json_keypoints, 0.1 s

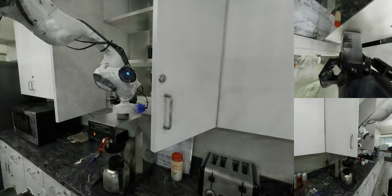R 663 65 529, 52 69 -50, -80 60 0, 75. Camera 111 -585 688, 76 64 -14, 64 -76 1
{"arm": {"points": [600.1, -18.5, 589.1, 700.7, 35.9, 529.1, 624.7, 93.3, 529.5]}}

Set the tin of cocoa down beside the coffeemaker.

{"arm": {"points": [600.2, -19.9, 590.6, 685.0, 46.6, 531.1, 641.1, 79.8, 531.2]}}
